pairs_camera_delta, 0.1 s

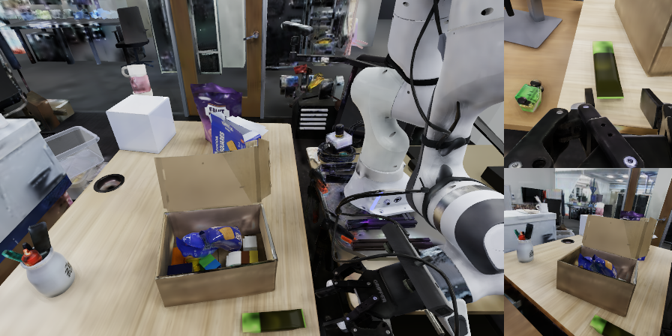R 135 258 463, -88 40 26, -4 -61 79, 50. Camera 537, 0 -80 -60

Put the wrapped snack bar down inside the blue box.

position x=-8 y=+9 z=+8 rotation rx=-0.1 ry=-0.9 rz=+0.5 grip=+1
